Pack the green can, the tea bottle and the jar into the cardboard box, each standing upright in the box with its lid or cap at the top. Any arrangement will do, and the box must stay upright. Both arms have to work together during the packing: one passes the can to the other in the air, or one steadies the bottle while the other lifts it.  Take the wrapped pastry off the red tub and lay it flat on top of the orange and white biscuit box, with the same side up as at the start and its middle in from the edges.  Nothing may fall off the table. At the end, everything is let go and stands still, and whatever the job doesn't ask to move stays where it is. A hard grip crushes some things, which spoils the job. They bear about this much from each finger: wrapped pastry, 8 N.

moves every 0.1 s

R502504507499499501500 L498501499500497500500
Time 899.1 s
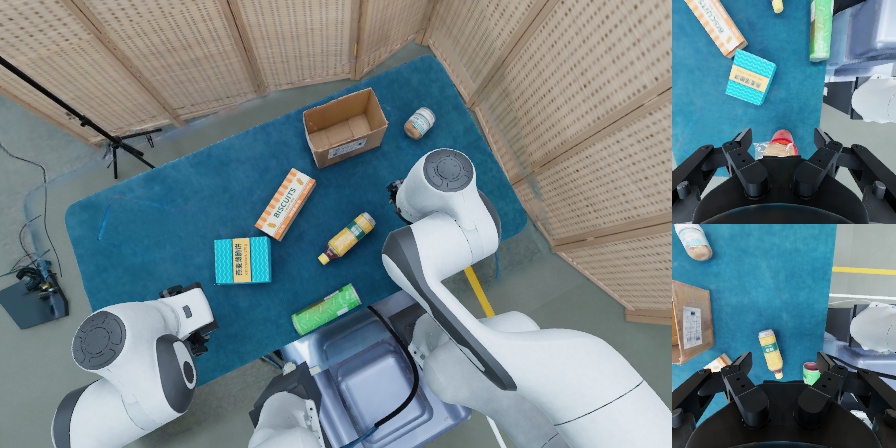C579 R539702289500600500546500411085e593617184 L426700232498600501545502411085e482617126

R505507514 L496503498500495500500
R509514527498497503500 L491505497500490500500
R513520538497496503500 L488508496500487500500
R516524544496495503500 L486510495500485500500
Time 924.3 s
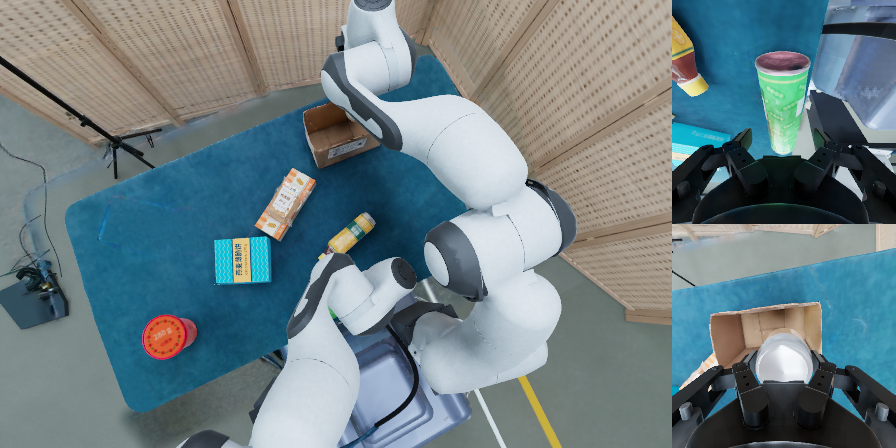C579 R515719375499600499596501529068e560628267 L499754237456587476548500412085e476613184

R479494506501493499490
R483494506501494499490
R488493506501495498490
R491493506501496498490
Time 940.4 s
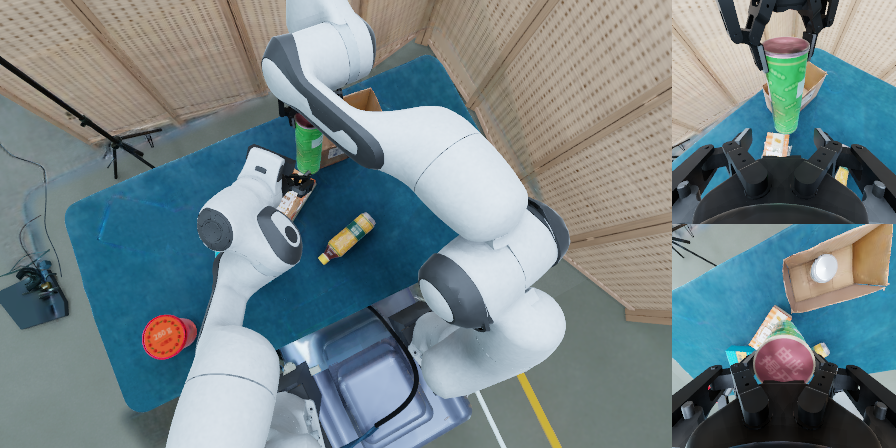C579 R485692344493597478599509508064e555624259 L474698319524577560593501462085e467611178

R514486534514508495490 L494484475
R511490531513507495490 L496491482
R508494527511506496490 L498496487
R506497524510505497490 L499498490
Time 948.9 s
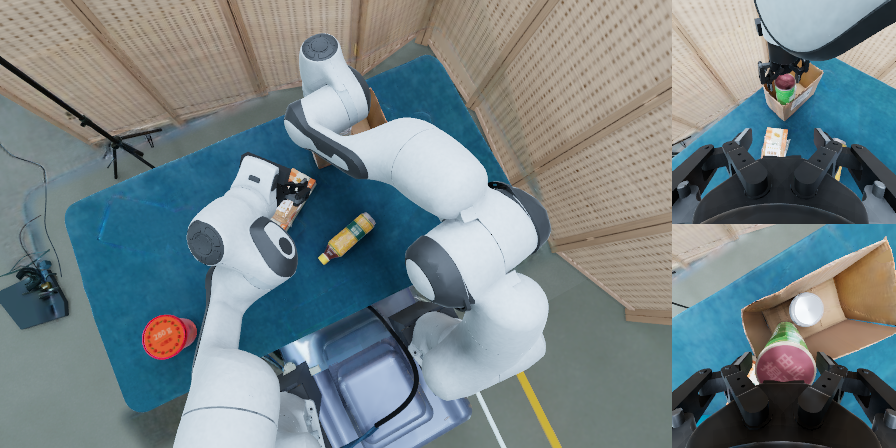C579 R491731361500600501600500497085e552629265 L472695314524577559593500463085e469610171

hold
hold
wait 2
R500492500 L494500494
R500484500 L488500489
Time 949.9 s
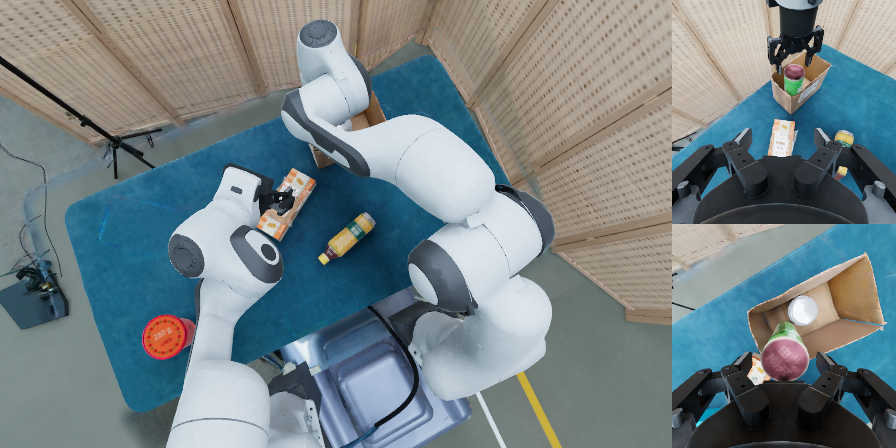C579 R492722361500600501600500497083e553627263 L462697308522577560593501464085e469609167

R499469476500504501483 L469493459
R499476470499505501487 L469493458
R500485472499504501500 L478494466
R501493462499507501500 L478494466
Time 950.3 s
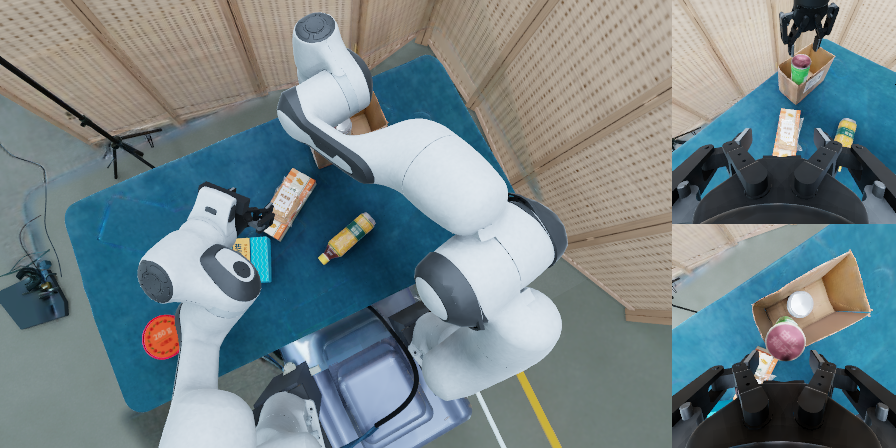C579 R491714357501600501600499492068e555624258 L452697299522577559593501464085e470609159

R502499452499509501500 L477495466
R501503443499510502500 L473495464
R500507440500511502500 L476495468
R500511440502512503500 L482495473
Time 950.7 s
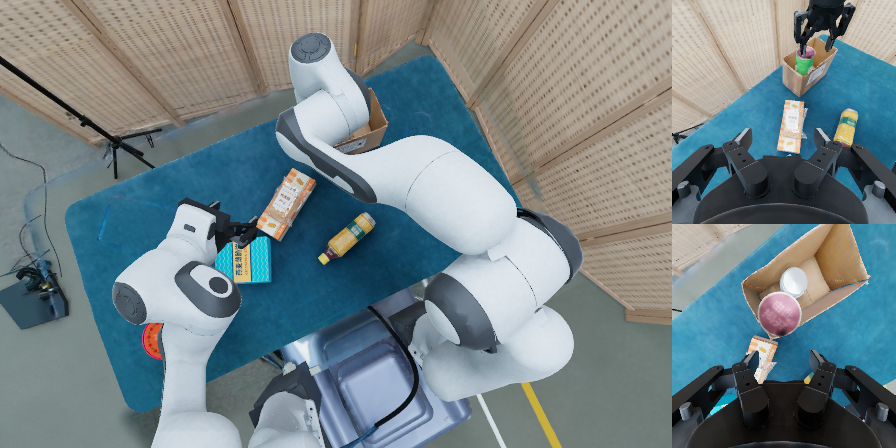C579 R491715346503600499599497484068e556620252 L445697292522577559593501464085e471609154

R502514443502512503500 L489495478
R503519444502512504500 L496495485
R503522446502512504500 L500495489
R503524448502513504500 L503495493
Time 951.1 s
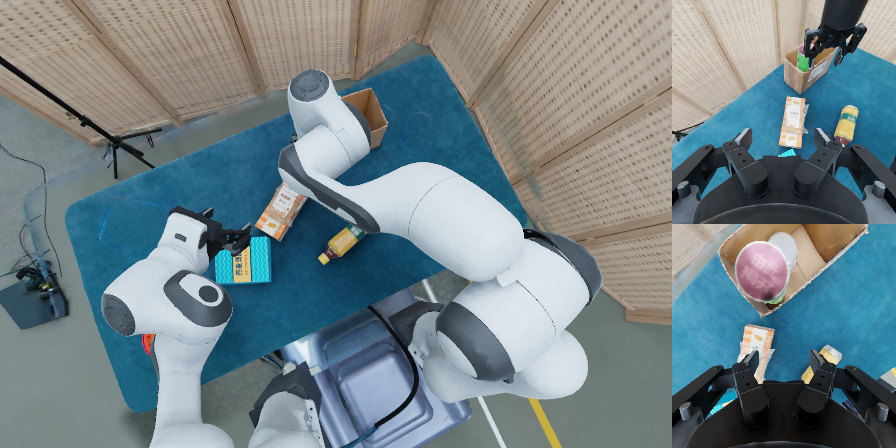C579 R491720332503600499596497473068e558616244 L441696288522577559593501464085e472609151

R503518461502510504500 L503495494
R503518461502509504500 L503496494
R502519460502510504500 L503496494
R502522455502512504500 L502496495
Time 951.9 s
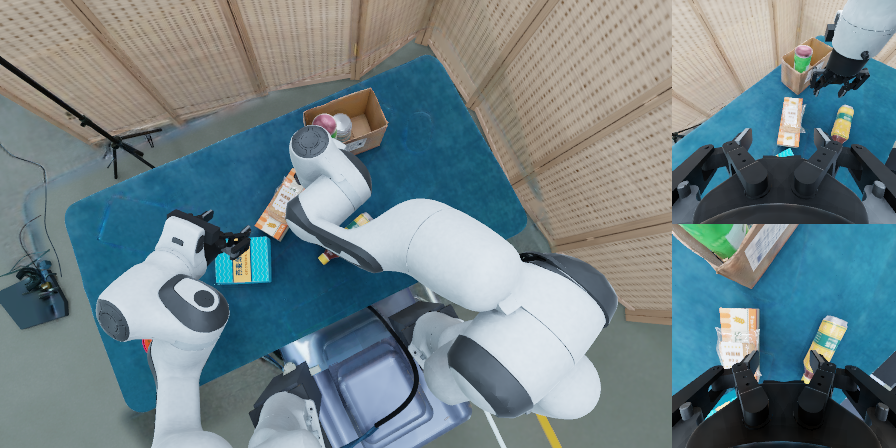C579 R491733310503600498589496454068e560613235 L442695286524577559593500462085e473609149

R502516464502509504500 L501502501
R503517463502509504500
R503518462502510504500
R503521457502512504500
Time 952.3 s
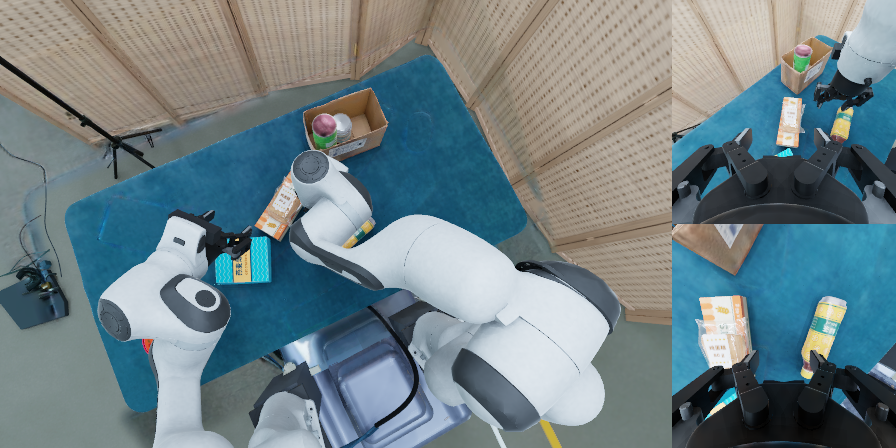C579 R491739300503600498584496446068e561612233 L442695286524577559593500462085e473609149

R503516465502509503500
R503517463502509503500
R503518462503511503500
R503520459503512504500
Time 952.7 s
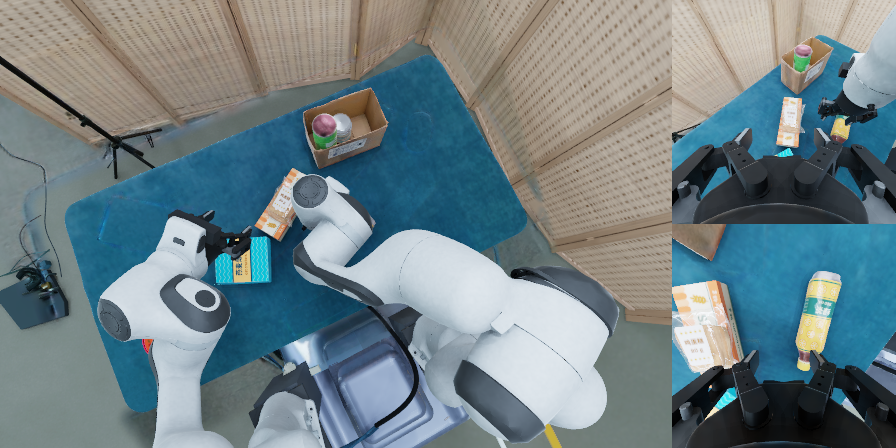C579 R491744292503600498580496440068e560612231 L442695286524577559593500462085e473609149

R504516466502509504500
R504514469502508503500
R504512473502508503500
R504511475502508504500
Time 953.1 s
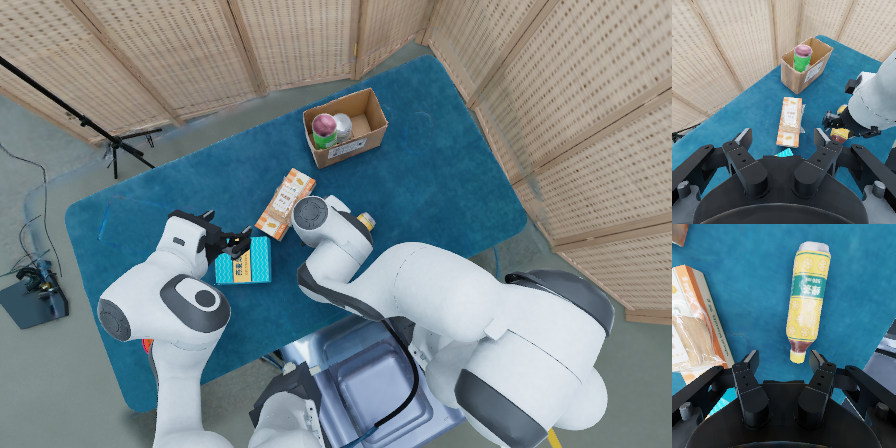C579 R491750283503600498575496434068e560611229 L442695286524577559593500462085e473609149

R503510476502507504500
R504509479502507503500
R504507482502506503500
R503505485502505503500
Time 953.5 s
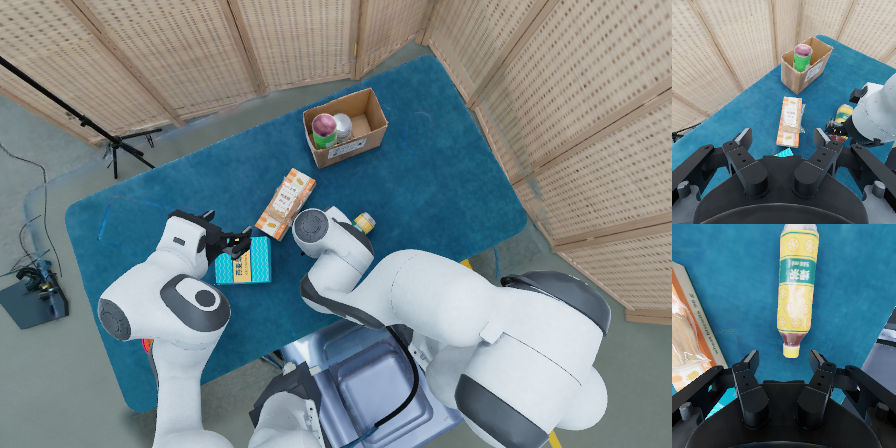C579 R491753277503600498571496429068e559611229 L442696286524577559593500463085e473609150

R503505488502504504500
R503504488502504504500
R503505488502504503500
R503505488502504503500
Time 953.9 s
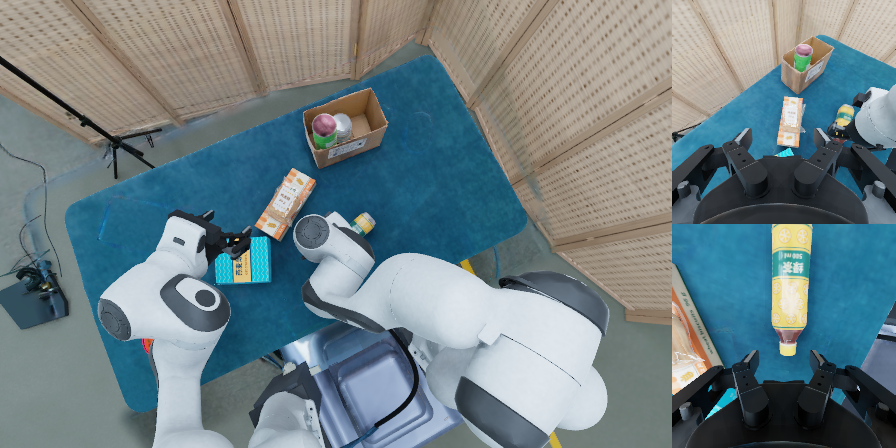C579 R491755274503600498569497427068e559611228 L442696286524577559593500463085e473609150

R503503490502503503500
R503502493502502503500
R503501495502501503500
R503501497502501503500
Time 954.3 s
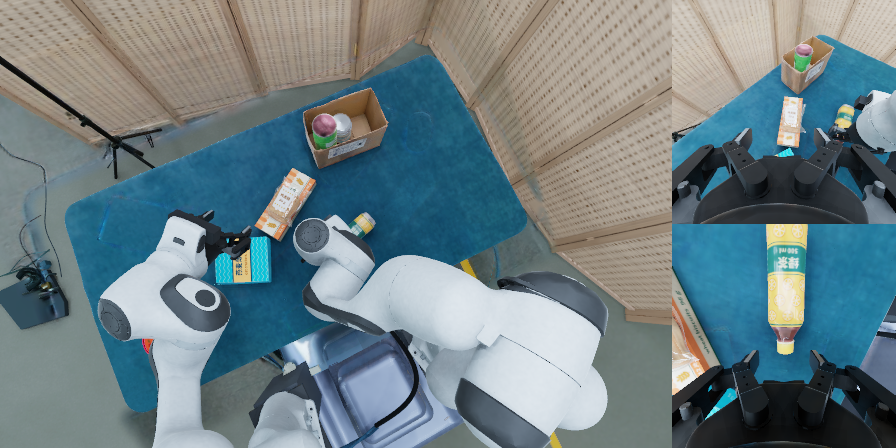C579 R491755273503600498568497427068e559611228 L442696286524577559593500463085e473609150

R503500497502501503500
R503500497502501503500
R503500496501501502500
R503499497
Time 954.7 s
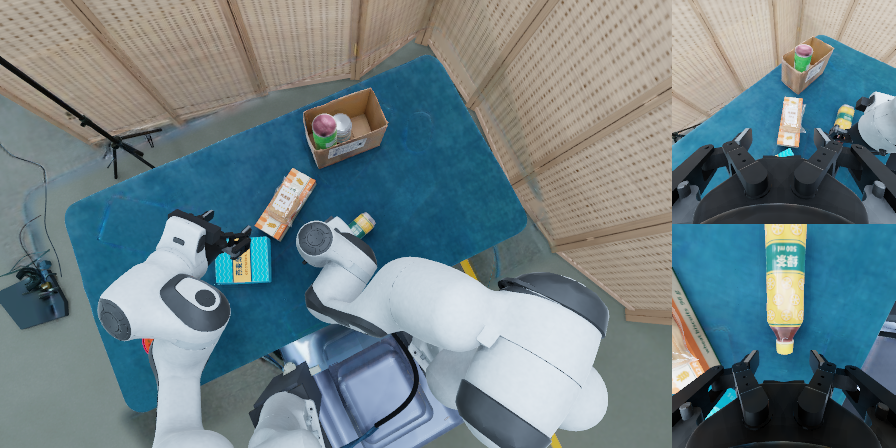C579 R492756272501600499568499426068e559611228 L442695286524577559593500463085e473609150

R502498499
R501498500
hold
hold
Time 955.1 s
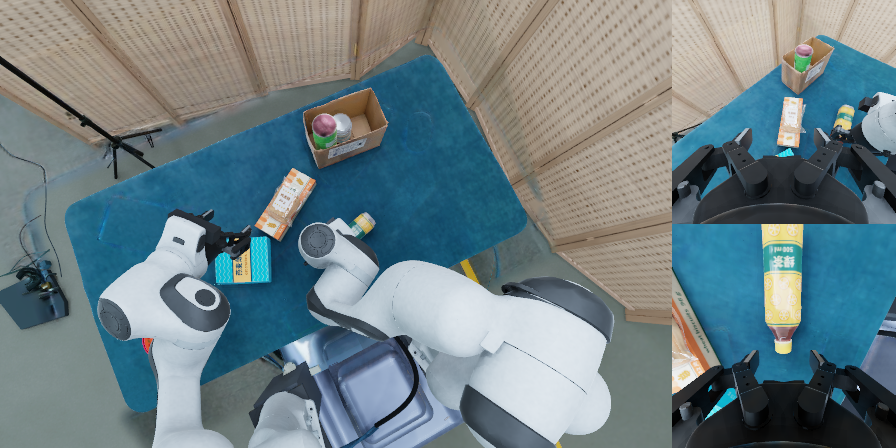C579 R492755272500600500567500426068e560611226 L442695286524577559593500463085e473609150

hold
hold
hold
hold
hold
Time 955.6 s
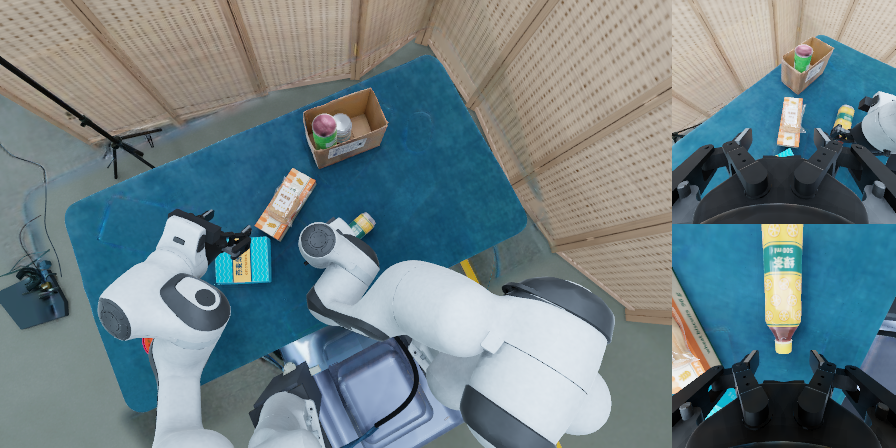C579 R492755272500600500567500426068e560611227 L442695286524577559593500463085e473609150

R499506500500500500488
R499512501500500500488
R499525501500500500492
R499538501
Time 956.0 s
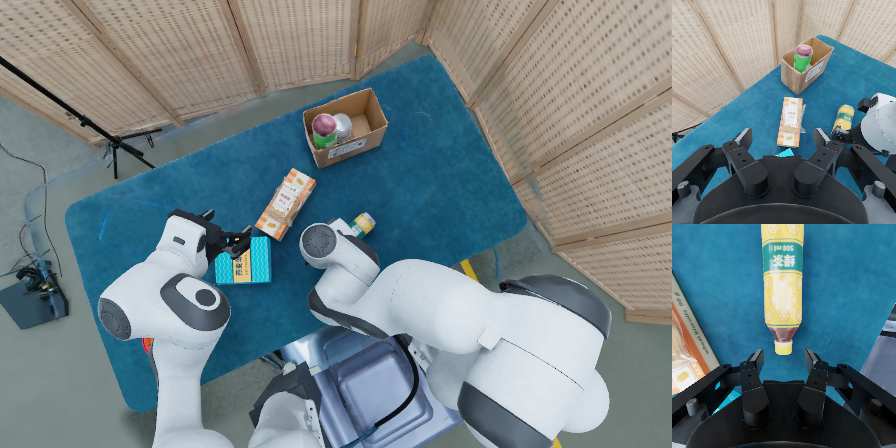C579 R492756272500600500567500426055e559611227 L442695286524577559593500463085e473609150

R499543501
R498544500
R496534500
R495524501
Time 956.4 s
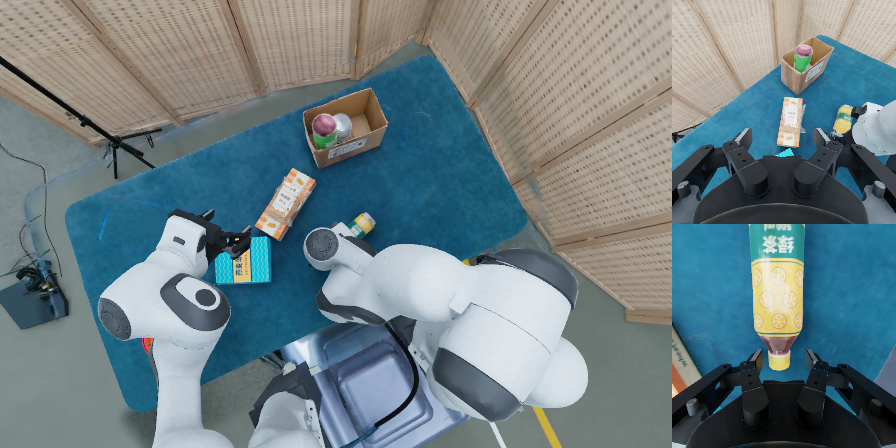C579 R494767271500600500567500426055e553615236 L442695286524577559593500463085e473609150

R493514503
R492507504
R492504504
R492504504
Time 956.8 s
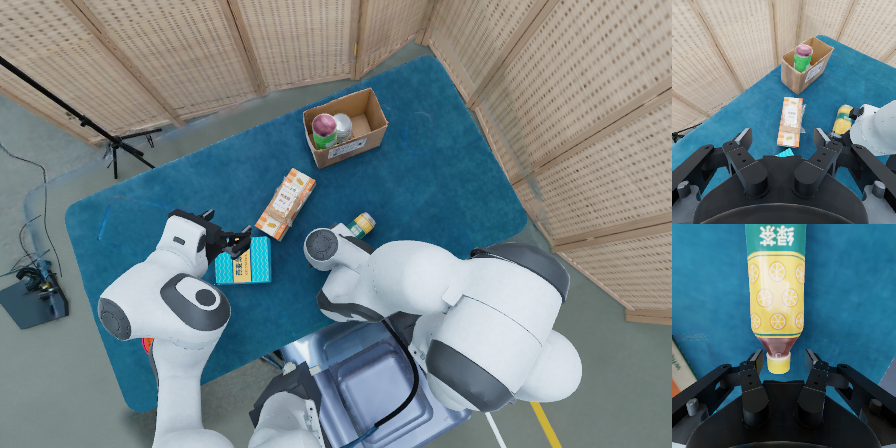C579 R494769271500600500567499426055e552616238 L442695286524577559593500463085e473609150

R493504503500500500460
R494504503500500500460
R495504503500500500460
R497504502500500500460
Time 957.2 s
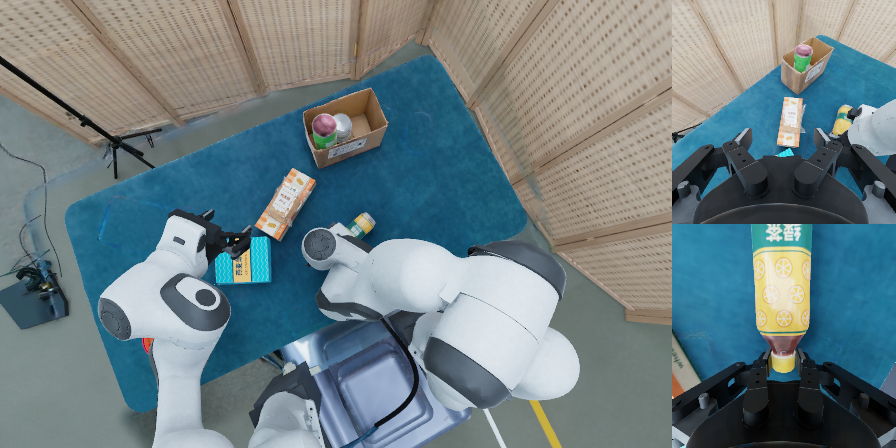C579 R492770272500600500567500426030e551616239 L442695286524577559593500463085e473609150

R499503501500500500468
R500503500500500500472
R500503500499500500472
R500503500499500500472
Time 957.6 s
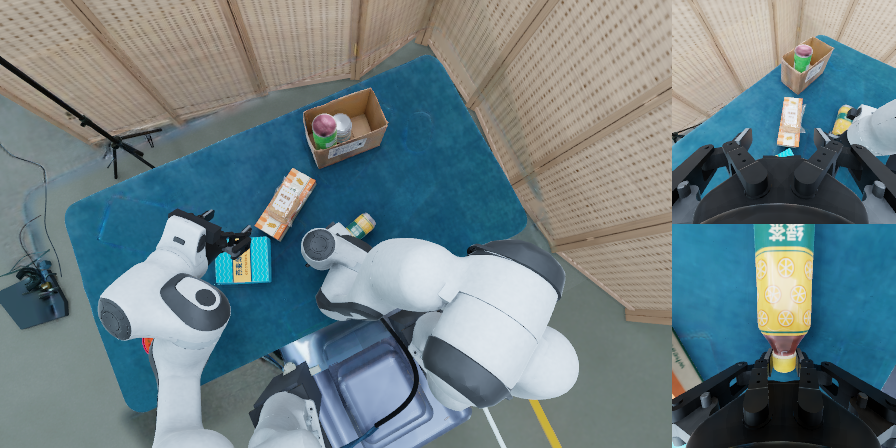C579 R492770272500600500567500426029e551616239 L442695286524577559593500463085e473609150

R500503500
R500503500
R500503500
R500503500
R501496501
R501489501
R503472503
R505454504
R508436506
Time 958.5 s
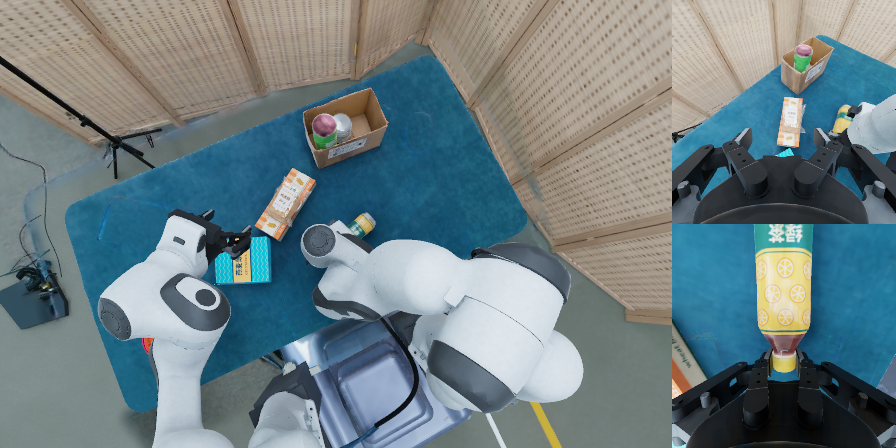C579 R491766273500600499565499424029e553615236 L442695286524577559593500463085e473609150

R511423506
R515416507502497500490
R518415506502497500490
R521417510500498501490
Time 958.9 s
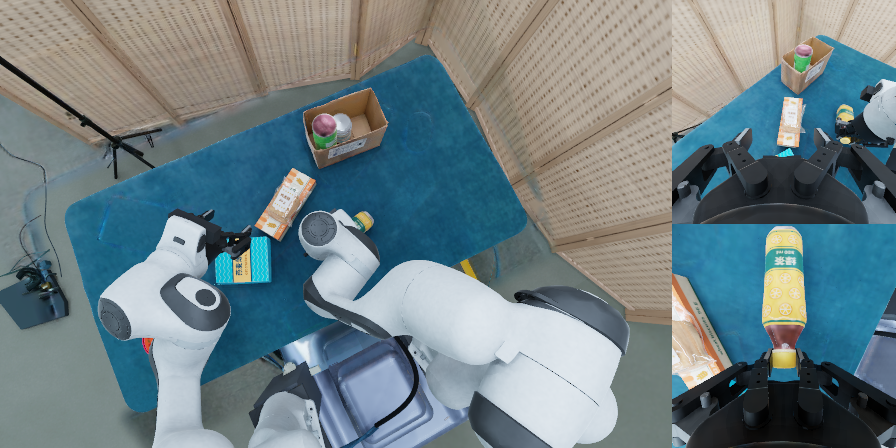C579 R493747276500600499565500424029e564610223 L442695286524577559593500463085e473609150

R522421514499498502490
R523426527496499506490
R522430538494500509490
R521434548492501513490
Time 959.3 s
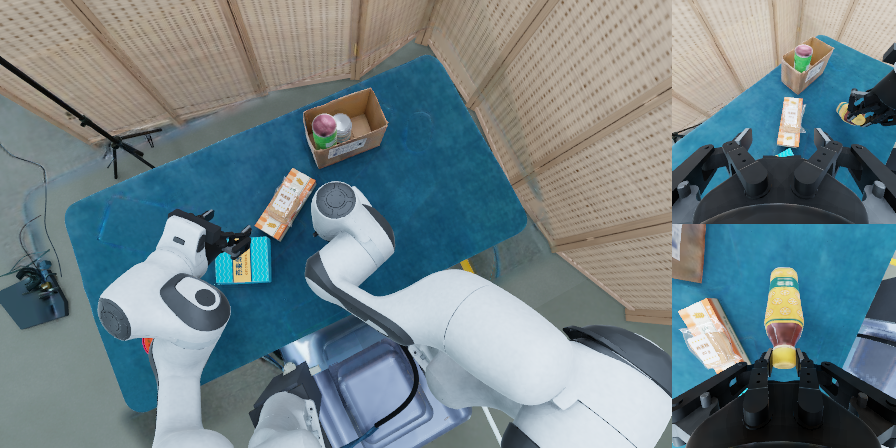C579 R498729286495600497563501423029e573609214 L442695286524577559593500463085e473609150

R520437553490502514490
R517438554490501516490
R513438554489501516490
R509439554489500517490
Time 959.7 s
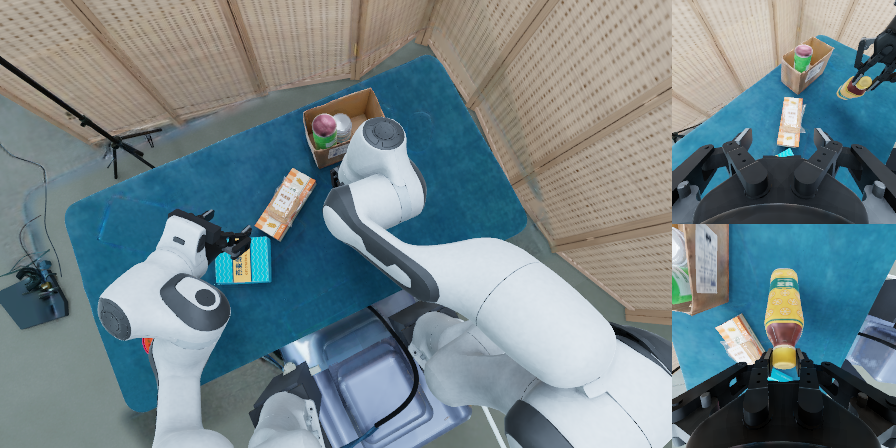C579 R506714304482598489558502419029e576609216 L442695286524577559593500463085e473609150

R506440555489500517490
R504440557489500518490
R504440558489500518490
R503440559489500518490
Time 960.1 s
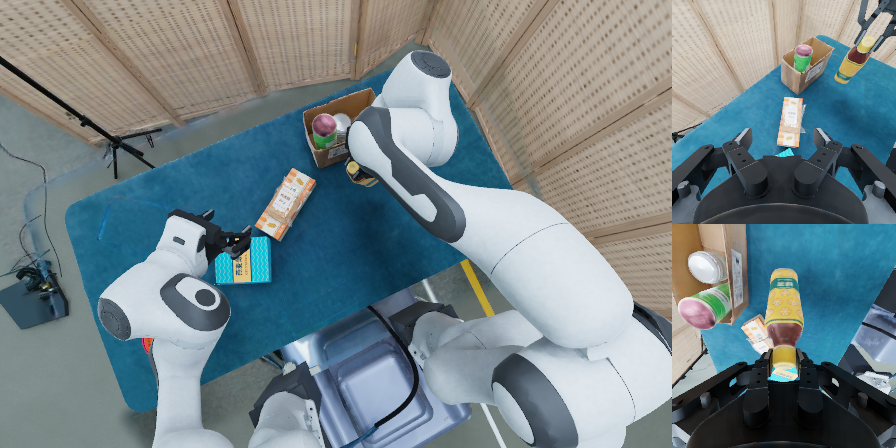C579 R511700322467593482552502415029e574609226 L442695286524577559593500463085e473609150

R503441561489499519490
R501451557491498518490
R500460553492498516490
R498468548493497515490
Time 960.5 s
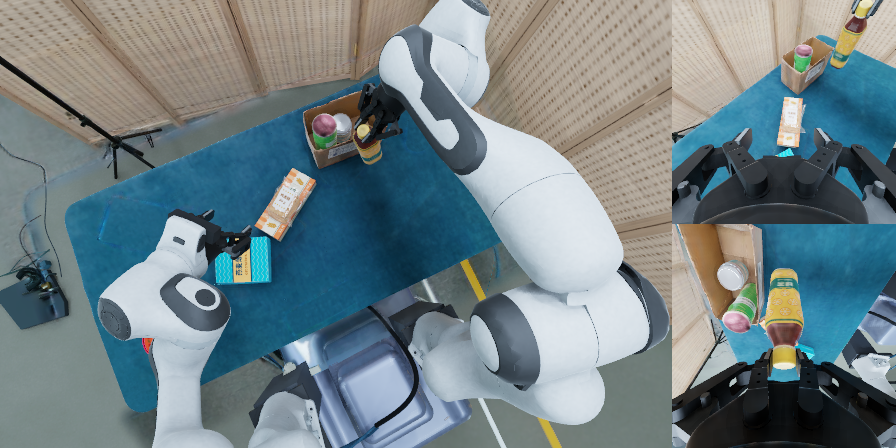C579 R515691340455586476548500412029e570613240 L442695286524577559593500463085e473609150

R494473533495496513490
R495475533496496513490
R496475535496496514490
R499474539495497515490
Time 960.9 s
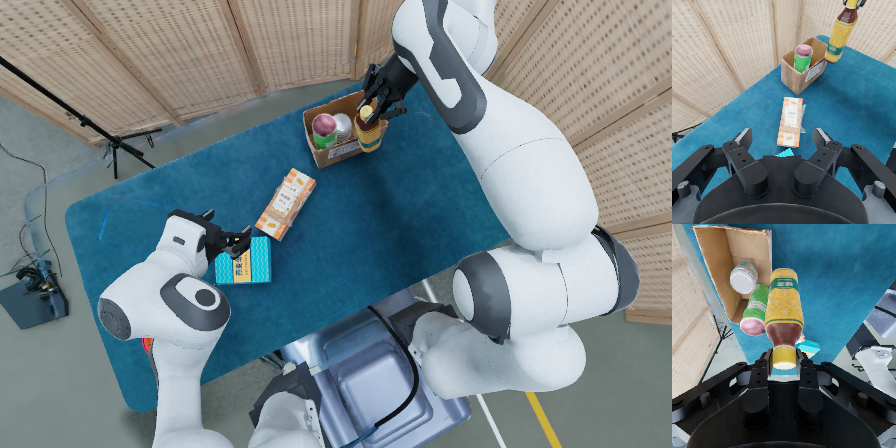C579 R517691351449582472546498411029e567618252 L442695286524577559593500463085e473609150

R499475533496497514490
R499476533497497514490
R498476533499496513490
R497476532499496513490
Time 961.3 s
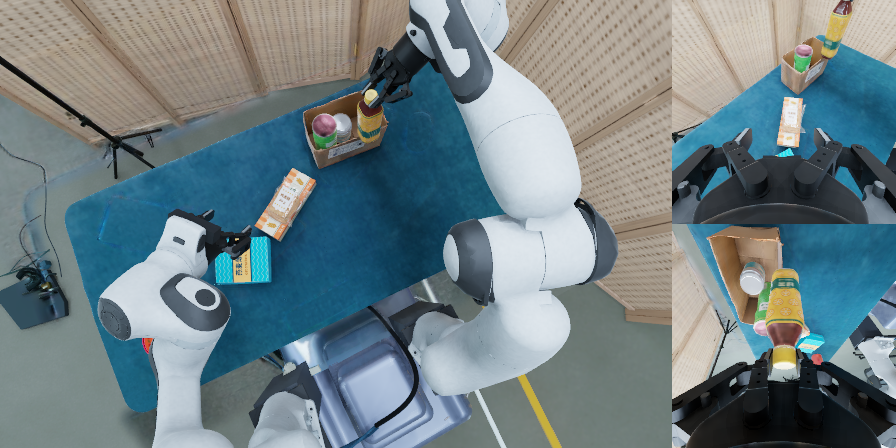C579 R519690361443576469543496410029e567624263 L442695286524577559593500463085e473609150

R497477528500496512490
R496477523500496512490
R495476517500496511490
R494475514501496510490
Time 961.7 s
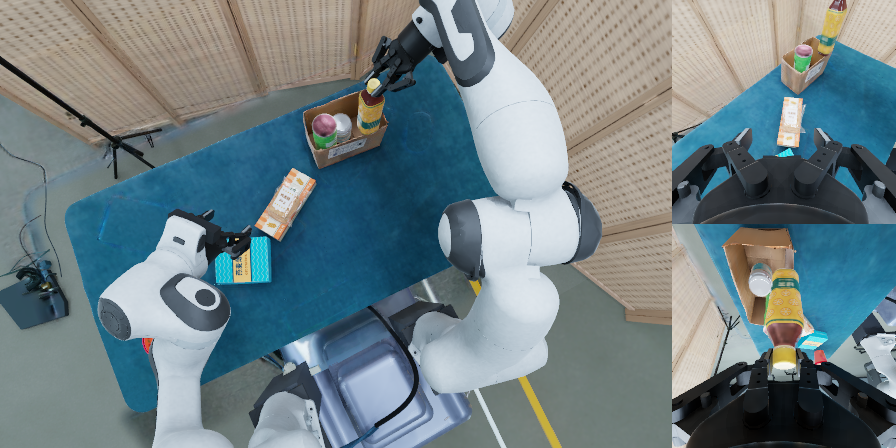C579 R521691368440573468543496410029e567630271 L442695286524577559593500463085e473609150

R494475512501496509490
R493474510501496509490
R493473509501497510490
R493471507500497510490
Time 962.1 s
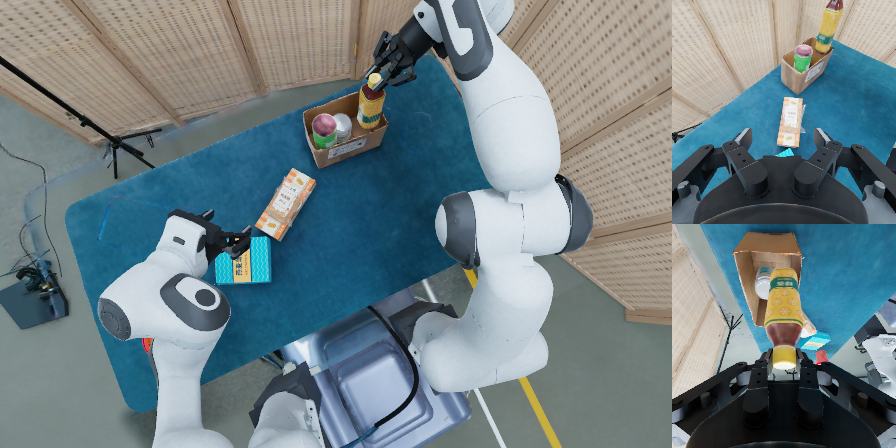C579 R522692372439572468543496410029e568634275 L442695286524577559593500463085e473609150

R493469504500497510490
R492468500500497509490
R491467498500497509490
R490467495500497509490
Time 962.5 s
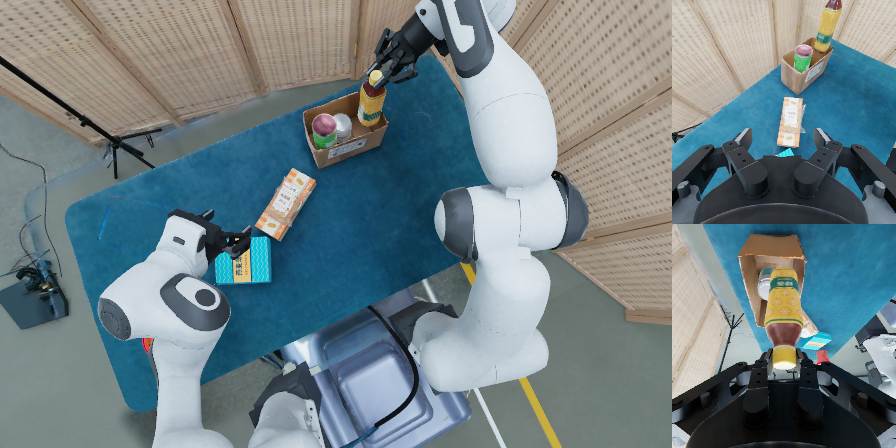C579 R522693374438572468543497410029e568636277 L442695286524577559593500463085e473609150

R489467494500497509490
R490467494500497509490
R490467494500497509490
R493472495500497507490
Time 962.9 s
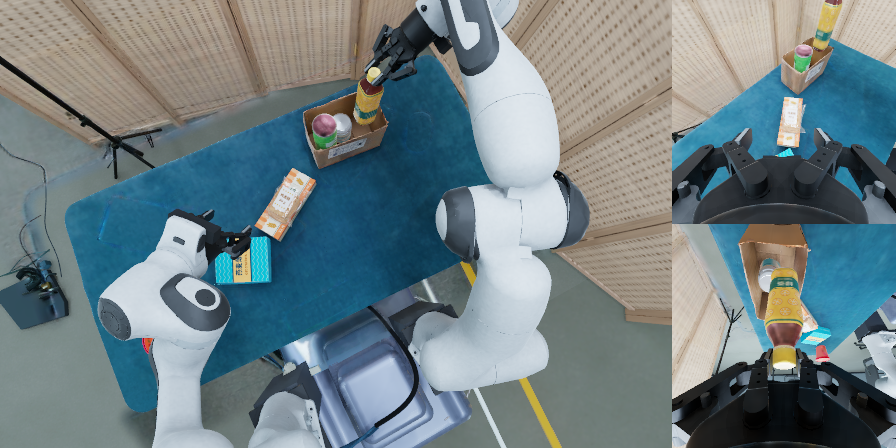C579 R520688374435568467545498410029e569637277 L442695286524577559593500463085e473609150

R496481496500498504490
R498491497
R499498498
R499502498
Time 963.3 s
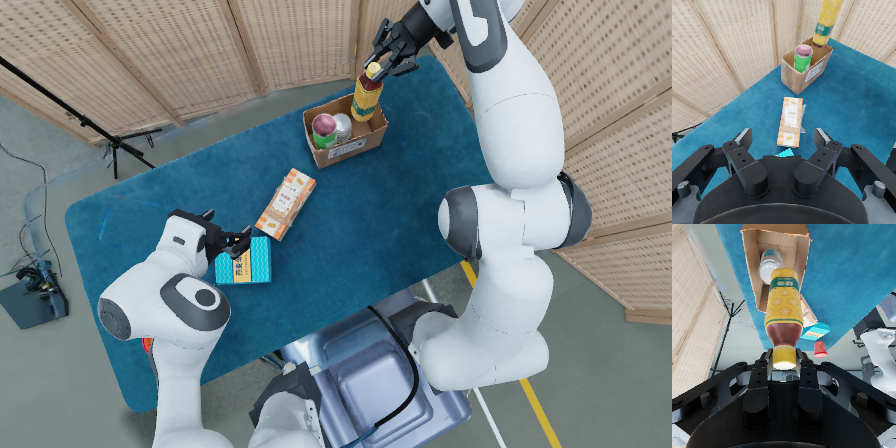C579 R520684373434567466546500411029e569637277 L442695286524577559593500463085e473609150

R499502499
R500502499
R500502499
R500502499
R500503499501500498490
R500504499503500496490
R500511498505500493490
R500518498506500490490
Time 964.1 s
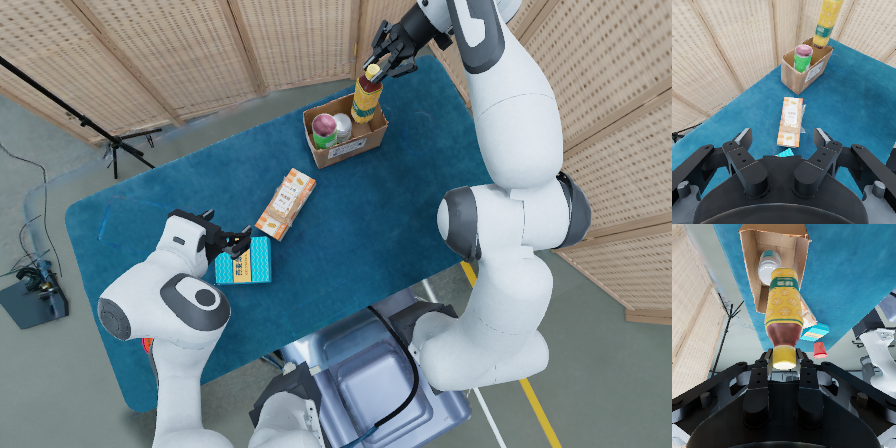C579 R520686373435568466546499411029e569636277 L442695286524577559593500463085e473609150

R500528498506500491490
R501535498506500493490
R503541498505499496490
R506544498505499497490
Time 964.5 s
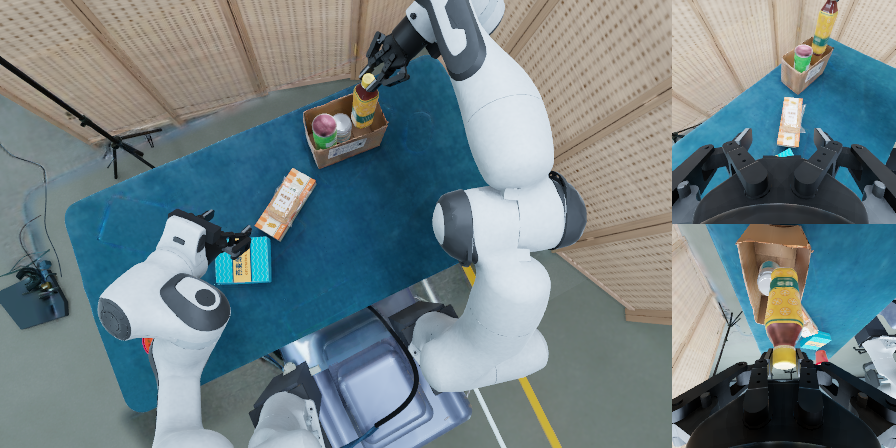C579 R518695373439572467545498411029e567636276 L442695286524577559593500463085e473609150

R507545498505499498490
R507546499505499498490
R505546500505498498490
R504545501505498498490
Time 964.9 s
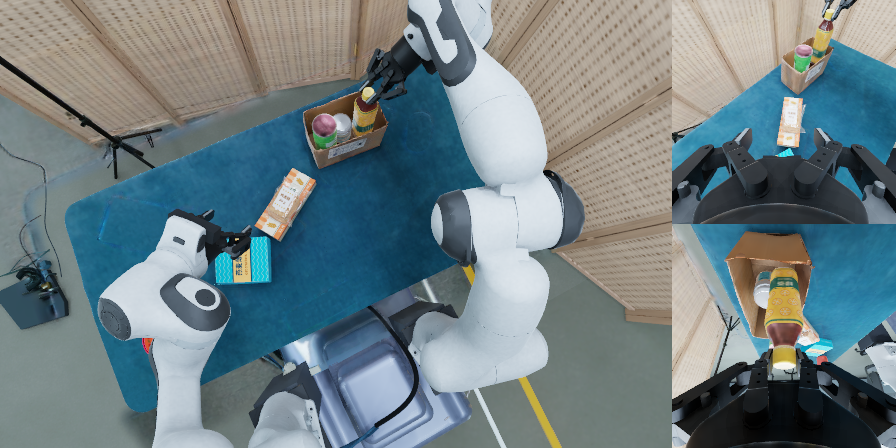C579 R519708372438572467544498410029e566636276 L442695286524577559593500463085e473609150

R503534502505498498490
R502531503505498498490
R501527503505498498490
R501525503505498499490
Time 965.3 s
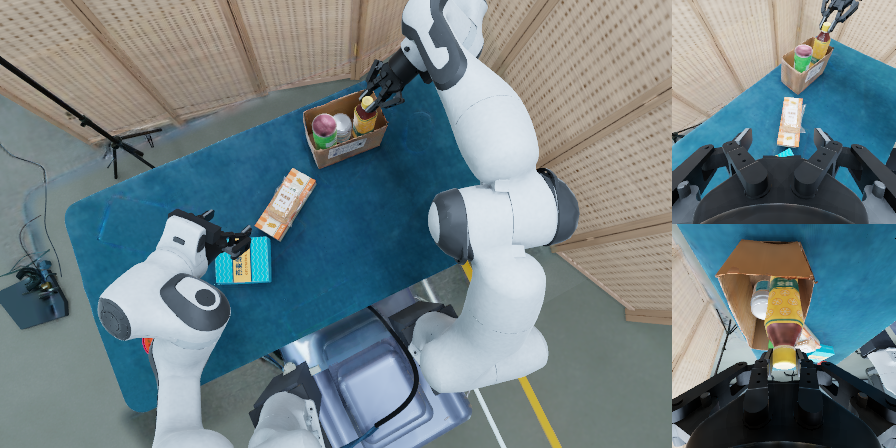C579 R519717371439572468544497410029e566638278 L442695286524577559593500463085e473609150

R501521503505497499490
R501518503505497499490
R501516504505498499490
R501514504505498499490
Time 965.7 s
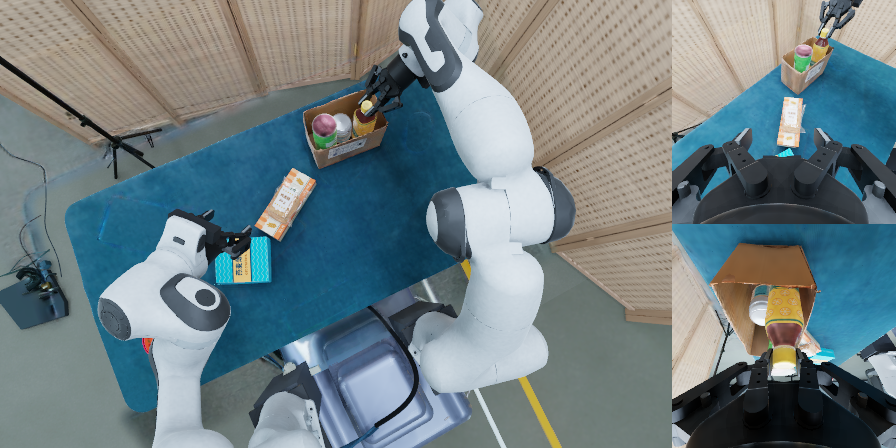C579 R519722371439572467545497411029e565639278 L442695286524577559593500463085e473609150

R501514504505498499490
R501514504505498499490
R501511504505498499490
R501511504505498499490
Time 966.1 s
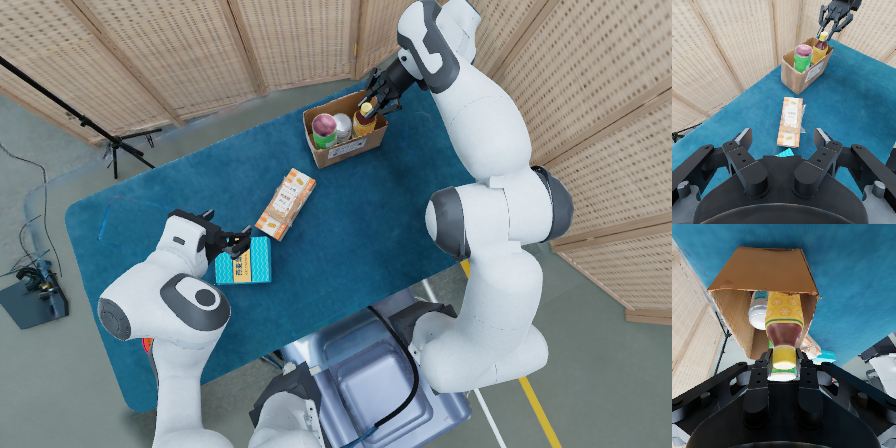C579 R520725371439573468545497410029e565639279 L442695286524577559593500463085e473609150

R501510504505498499490
R500508503505498499490
R500507503505498500490
R500505503505498500531
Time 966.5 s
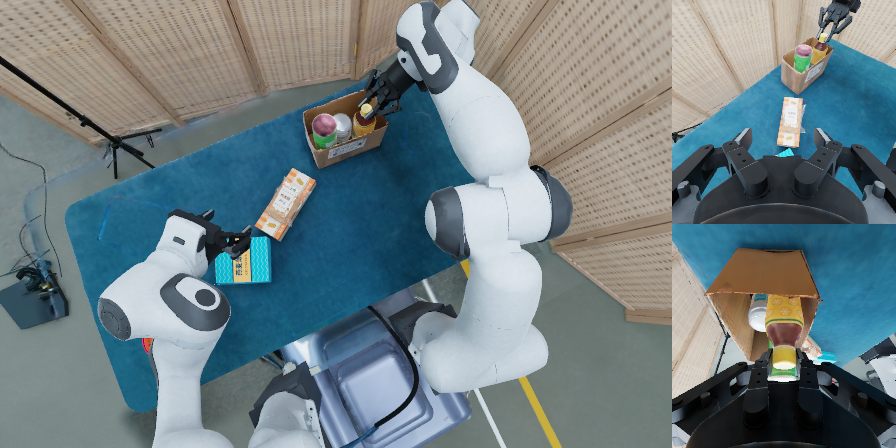C579 R520726371440573468544497410029e565640279 L442695286524577559593500463085e473609150

R501504503504498500531
R501504504504498500531
R502505503504498499522
R502506503504498499513
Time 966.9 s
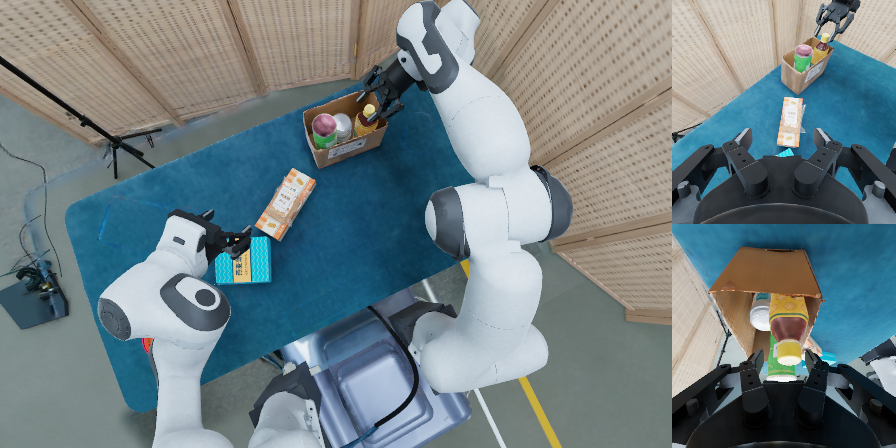C579 R519726372439573469545499411058e565640279 L442695286524577559593500463085e473609150

R502505502503498499500
R501505500
R502505499
R502505498
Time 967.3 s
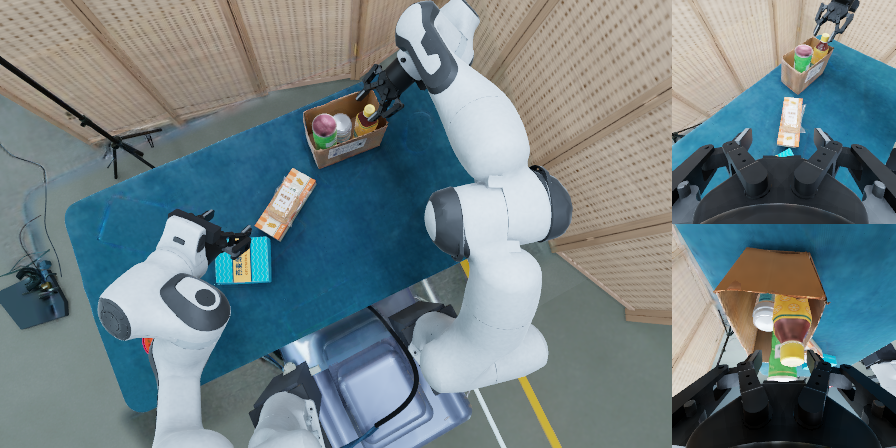C579 R519726373439573470546502411060e565640279 L442695286524577559593500463085e473609150

R502504498
R502503499
R502502499
hold
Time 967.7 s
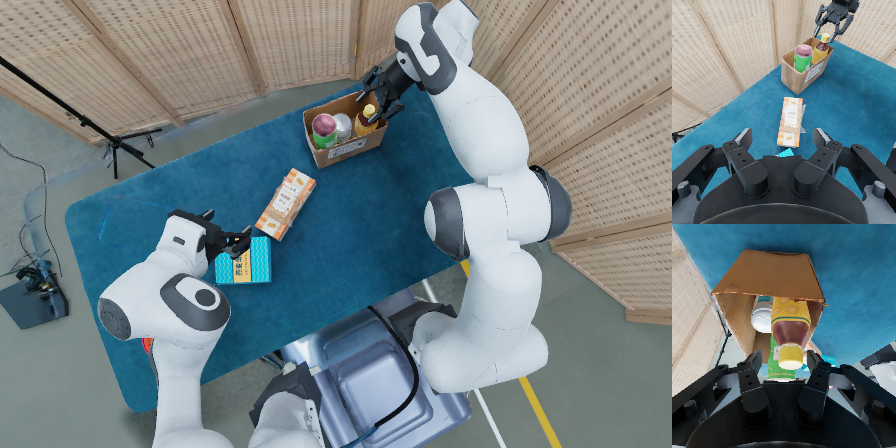C579 R519727372440574469547501412060e565640279 L442695286524577559593500463085e473609150

hold
hold
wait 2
R501495501500501500525
R502489501500500500525
